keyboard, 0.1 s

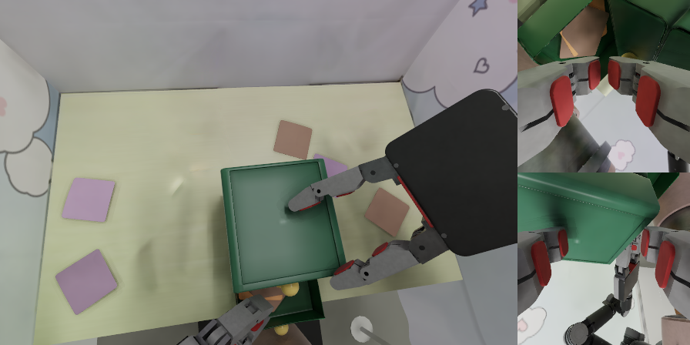R 139 383 5, -58 75 -33, 44 -6 -90, 106. L 70 515 -117, 72 57 40, 15 -69 71, 20. Camera 629, 11 95 28, 99 -12 0

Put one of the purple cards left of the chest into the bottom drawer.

R> x1 L> s1 z4
